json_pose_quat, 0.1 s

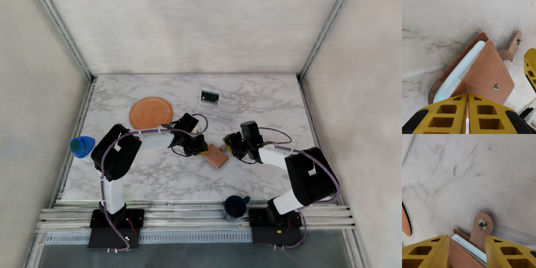R 310 -137 39, 48 48 -74, -54 -51 -67, 30. L 278 -40 32, 3 -63 -78, 9 -77 63, 0. Camera -173 -10 954, 51 -1 -86, -1 -100 1
{"right": {"position": [0.310, -0.137, 0.039], "rotation": [0.336, -0.857, 0.366, -0.134], "gripper": 0.030}, "left": {"position": [0.278, -0.040, 0.032], "rotation": [0.332, 0.942, 0.046, -0.001], "gripper": 0.000}}

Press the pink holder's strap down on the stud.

{"right": {"position": [0.302, -0.141, 0.021], "rotation": [0.337, -0.857, 0.365, -0.135]}, "left": {"position": [0.281, -0.042, 0.032], "rotation": [0.334, 0.941, 0.046, 0.007]}}
